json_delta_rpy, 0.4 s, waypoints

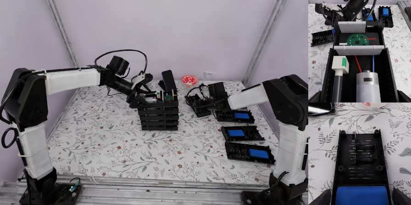R 472 -224 39, 70 23 -68, 30 -95 0, 81. L 346 57 187, 2 -84 -54, -100 -2 0, 93. Camera -186 2 643, 74 4 -67, 4 -100 -1

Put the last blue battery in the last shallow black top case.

{"right": {"position": {"x": 3.0, "y": 1.0, "z": 60.4}, "rotation": {"roll": 0.7, "pitch": -2.2, "yaw": 0.0}, "grip": 0.85}, "left": {"position": {"x": -6.3, "y": 27.0, "z": 42.6}, "rotation": {"roll": -2.4, "pitch": -4.3, "yaw": -0.3}, "grip": 1.00}}
